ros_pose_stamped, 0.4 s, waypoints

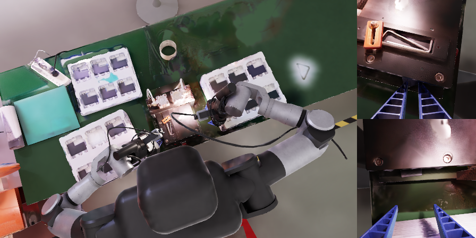R 254 -243 84, 1 38 -93, 100 -4 0, 56. L 240 -7 68, 17 -67 -72, -97 -26 0, 19. Camera 132 -55 1176, 14 -5 -99, -34 -94 0
right_pose: {position: {x: 0.2539, y: -0.2431, z: 0.0839}, orientation: {x: -0.707, y: -0.681, z: -0.136, w: 0.134}}
right_gripper: {position: 0.0564}
left_pose: {position: {x: 0.2399, y: -0.0074, z: 0.0680}, orientation: {x: 0.735, y: -0.565, z: 0.296, w: 0.230}}
left_gripper: {position: 0.0188}

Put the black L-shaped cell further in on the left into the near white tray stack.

right_pose: {position: {x: 0.2485, y: -0.2303, z: 0.0753}, orientation: {x: -0.709, y: -0.660, z: -0.180, w: 0.172}}
right_gripper: {position: 0.0449}
left_pose: {position: {x: 0.2426, y: -0.0101, z: 0.0649}, orientation: {x: 0.732, y: -0.568, z: 0.295, w: 0.232}}
left_gripper: {position: 0.0182}
